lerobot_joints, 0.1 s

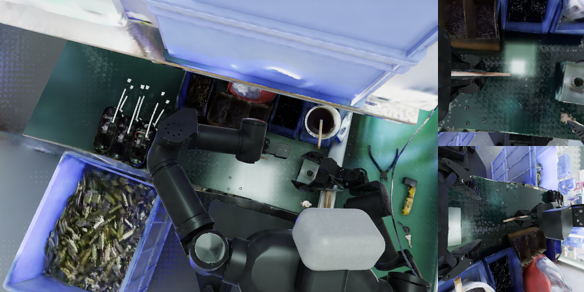R joints -5 -28 31 -122 15 44 63, 339 -2 95, 9 70 -71, 99 -14 0, 92. L joints 100 134 72 -116 45 64 -20, 356 167 39, 2 -9 -100, -100 -5 -1, 8. Camera 77 228 1367, 21 5 -98, 27 -96 0
{"right_j1.pos": -5.0, "right_j2.pos": -27.9, "right_j3.pos": 30.9, "right_j4.pos": -122.3, "right_j5.pos": 15.2, "right_j6.pos": 44.3, "right_j7.pos": 63.1, "right_grip.pos": 100, "left_j1.pos": 99.9, "left_j2.pos": 134.5, "left_j3.pos": 72.4, "left_j4.pos": -116.0, "left_j5.pos": 45.4, "left_j6.pos": 64.3, "left_j7.pos": -20.1, "left_grip.pos": 9}

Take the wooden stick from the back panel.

{"right_j1.pos": -5.0, "right_j2.pos": -27.9, "right_j3.pos": 30.9, "right_j4.pos": -122.3, "right_j5.pos": 15.2, "right_j6.pos": 44.3, "right_j7.pos": 63.1, "right_grip.pos": 100, "left_j1.pos": 101.5, "left_j2.pos": 135.4, "left_j3.pos": 71.4, "left_j4.pos": -113.9, "left_j5.pos": 44.6, "left_j6.pos": 62.7, "left_j7.pos": -19.6, "left_grip.pos": 0}
